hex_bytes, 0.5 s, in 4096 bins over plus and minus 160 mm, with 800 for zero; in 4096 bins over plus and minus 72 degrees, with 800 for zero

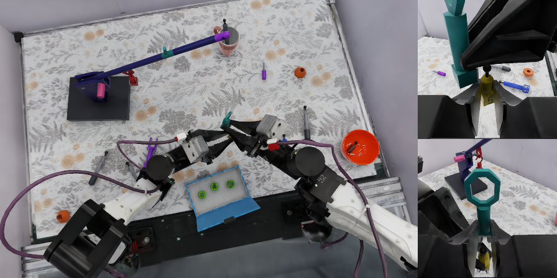R 45 637 153, -83 -4 56, 56 0 83, 14. L 56 692 139, 89 -19 42, 42 -2 -91, 15. Camera 883, 0 98 18, 100 0 0

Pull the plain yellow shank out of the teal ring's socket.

800800800800800800FFF7FB7F07FB800800800FFF
